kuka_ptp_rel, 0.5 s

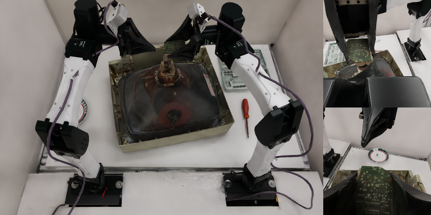R joints 23 103 106 2 -76 -3, 343 16 426, -14 99 -1, 98 14 12, 52. L joints -10 94 108 -22 86 11, 318 73 454, -12 -99 -1, -99 12 -3, 0. Camera -172 37 964, 48 1 -87, 0 -100 -1

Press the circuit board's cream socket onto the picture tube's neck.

R: PTP_REL {A1 -0.08, A2 0.45, A3 1.35, A4 -0.71, A5 -0.20, A6 0.16}
R: GRIP(10.4)
L: PTP_REL {A1 0.08, A2 0.05, A3 0.05, A4 -0.02, A5 0.17, A6 -0.02}
